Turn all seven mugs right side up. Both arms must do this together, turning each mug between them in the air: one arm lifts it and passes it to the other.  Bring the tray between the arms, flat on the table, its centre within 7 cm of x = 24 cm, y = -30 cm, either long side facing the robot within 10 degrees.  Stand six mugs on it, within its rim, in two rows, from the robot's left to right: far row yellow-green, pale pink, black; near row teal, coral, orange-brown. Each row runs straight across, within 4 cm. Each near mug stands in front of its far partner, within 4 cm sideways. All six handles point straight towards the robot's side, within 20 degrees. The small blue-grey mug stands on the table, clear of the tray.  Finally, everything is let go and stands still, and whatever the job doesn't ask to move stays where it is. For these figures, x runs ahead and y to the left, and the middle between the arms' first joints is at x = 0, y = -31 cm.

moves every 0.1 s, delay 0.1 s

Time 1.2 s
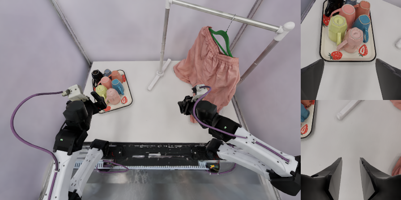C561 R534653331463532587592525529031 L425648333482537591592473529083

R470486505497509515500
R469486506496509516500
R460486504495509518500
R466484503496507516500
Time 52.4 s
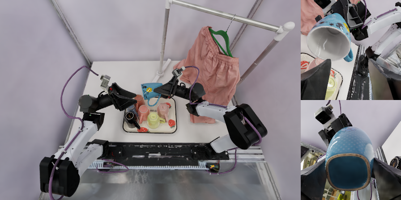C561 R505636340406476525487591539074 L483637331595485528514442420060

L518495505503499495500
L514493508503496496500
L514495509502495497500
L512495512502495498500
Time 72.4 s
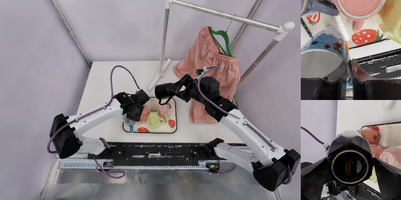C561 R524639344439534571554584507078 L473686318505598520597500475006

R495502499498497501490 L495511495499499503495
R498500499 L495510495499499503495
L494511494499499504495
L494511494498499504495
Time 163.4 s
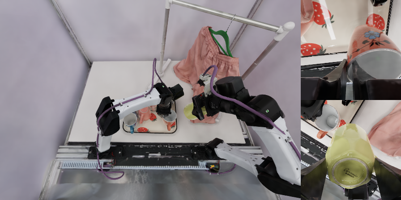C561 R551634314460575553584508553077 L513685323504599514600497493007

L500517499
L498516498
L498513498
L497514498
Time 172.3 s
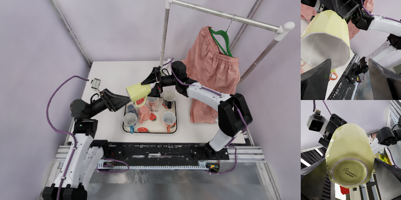C561 R491635346401510495511597477077 L475636328586491550525421444060

L510494513505496500500
L507493513506496501500
L505491511507496500500
L505488510507497500500
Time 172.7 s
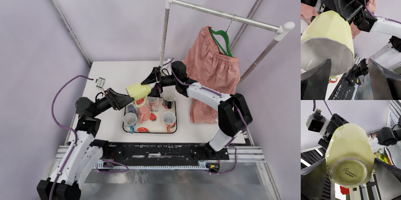C561 R491635346401510495511597477077 L478637331586492551525420445060

L506487509508497500500
L508486508508498500500
L506486507508498500500
L503485506508498500500
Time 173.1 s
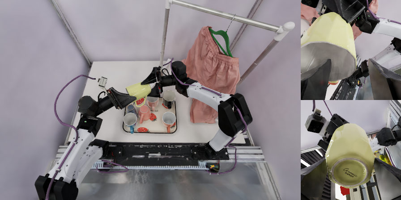C561 R491635346401510495511597476077 L481638332586493551526420446060

L500485505508497500500
L500485504508498500500
L501485503508498500500
L501485502507499500460
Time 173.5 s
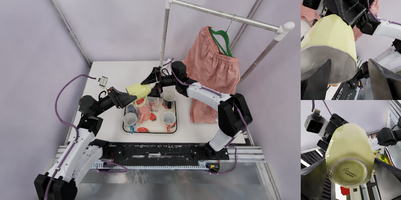C561 R491635346401510495511596476077 L481638333585493552527421445060

L501487502507499500460
L500492502504499500460
L500498501502500500478
L500501500500500500483
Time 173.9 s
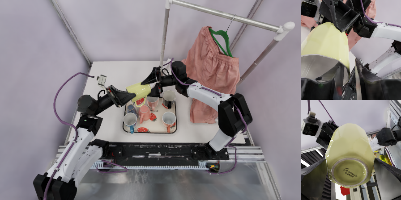C561 R491635346401510495511597476077 L481634334584490553527424441013

L501500498500501500493
L501500498500501500493
L501500498500501500493
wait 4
R500500500500500500514
R500500500500500500507
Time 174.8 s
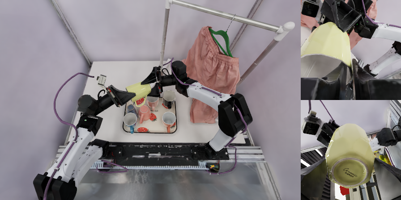C561 R491635346401510495511597477077 L481634334584490553528424441008

R500500500500500500507
hold
hold
hold
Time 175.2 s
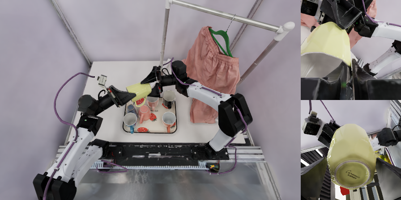C561 R490634346401510495510597477083 L481634334585490552527424441007

hold
R509501504
R517501507
R530500514
R540500519
R541501519
R525506510501498497500 L495501504498498502494
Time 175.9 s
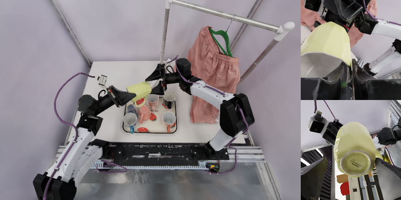C561 R498633351400509497509597477083 L481635334585490552527424442007

R509512499502496494500 L491502507496496504494
R496518495506496489500 L484505513491493509494
R489525494510497484500 L477503518489490513494
R484533495512498480483 L473502521488488515494
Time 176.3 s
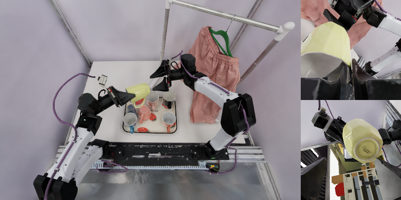C561 R501631352401512497512598484083 L479637335583498555532421448007

R483542497513499477483 L472507521486487517494
R484550500512500474488 L472515520482487518494
R485556503511501472500 L471519520481487519494
R486557503511502471500 L469518519481487519494
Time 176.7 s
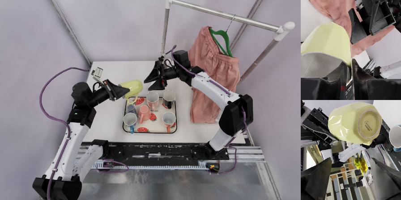C561 R494632349404527498527596503066 L471637342574517565549421464007

R487555502512502472500 L468518517482487519494
R488553502514501472500 L468518516481487519494
R489551504514501472500 L468514514483488519494
R489551505515501472500 L468512515483488519494
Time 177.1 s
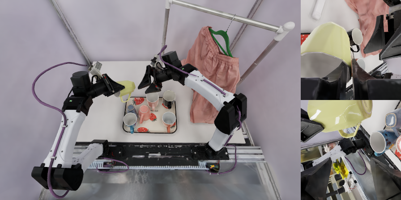C561 R486638346411546503545587518066 L462642349560542567566426488007

R490551506515502471500 L467513515483487519494
R491551505515502471500 L466513514482487519494
R491550506515502471500 L466512513482487519494
R492549507516502471500 L466511512482487519494
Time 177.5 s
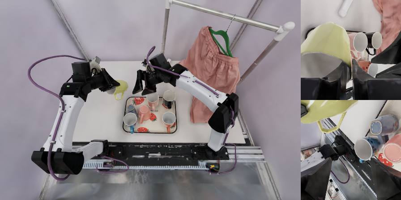C561 R479645344422561512561572533066 L454646355543563565578438508007

R493549507516502471500 L465512511482487518494
R494549507516502471500 L465512510481487518494
R495548507517502471500 L465512509481487518494
R496547508517502470500 L465512509480487519494
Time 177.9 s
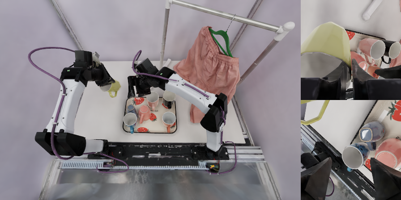C561 R472652342434572523573552544066 L445648361524578557584454528007

R497546508517502470500 L465511507480486519494
R498545509517502471500 L469510502482488517494
R500545508516502471500 L473508497484489514494
R505547509513502473500 L481506490488492510494
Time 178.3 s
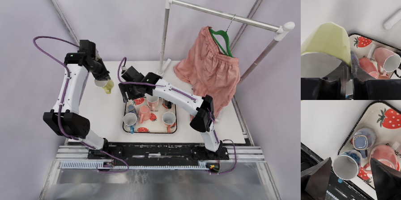C561 R464658341448577536580530552066 L436651368505588546587473542007

R507547510509502476500 L487502487492494506494
R511547510506503479500 L492500486494496504494
R512540511504503483500 L494499487495497502494
R512536509502502485500 L495498489496497502494
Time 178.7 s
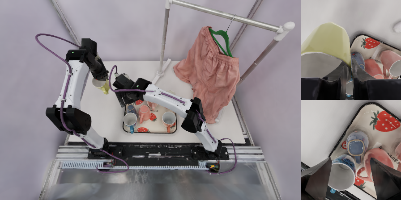C561 R461666341459580543583513554066 L434652368499591541586480547007

R511532507501501488500 L495498490497497502494
R509531506500501489500 L496498491497498502494
R509533505500501489500 L497499493
R509536505499501488500 L498499495
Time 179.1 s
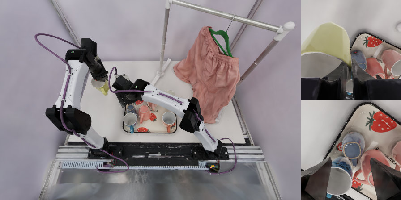C561 R462669342462581544584510554066 L433652366497592539586482549007

R508536505499501488500 L499499498
R508534504499501489500
R510529503500501490500
R511525503500500490500
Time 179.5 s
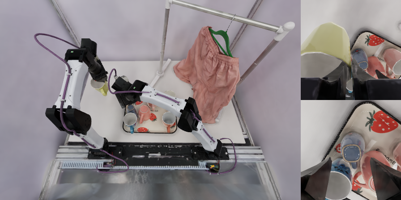C561 R461673343464582544584508553066 L432652365496593538585483549007

R511524502500500491500
R511524502500500491500
R511524502500501491500
R511524502500501491500
R510523502500501491500
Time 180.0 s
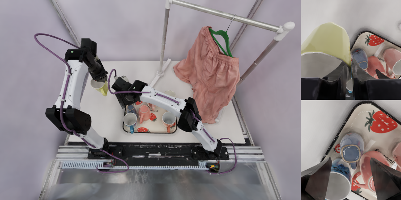C561 R461673343465583544584507553066 L432652365496593538585483549007

R508521501499500492500
R506517500499500494500
R505508499499500497500
R503500499
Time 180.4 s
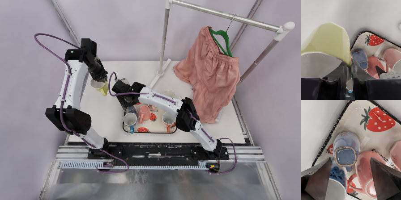C561 R463679344471585544585501553066 L432652365496593538585483549007

R501495499
R499493500
R499492500
R499492500
R499492500
R499493500
R499493500
R499493500
R499493501
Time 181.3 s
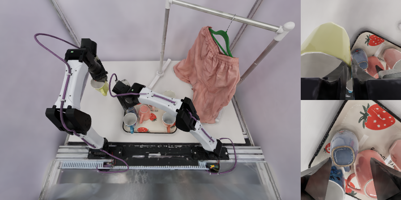C561 R464681343472586544585500553066 L432652365496593538585483549007

R498495501
R498498500
R499500501
R499501501
